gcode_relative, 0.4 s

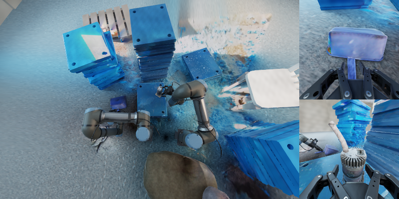R 526 96 249, 24 91 -34, 97 -25 0, 87. L 227 675 30, 54 17 -82, 37 -93 5, 54. Camera 76 118 1347, 27 8 -96, 12 -99 -5

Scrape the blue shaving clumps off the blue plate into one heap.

T1 G91 G1 X-16.4 Y-62.0 Z26.3 A0.0 B0.0 C0.0 S87.1
T2 G91 G1 X-43.6 Y-13.8 Z66.1 A0.2 B0.1 C0.0 S72.8
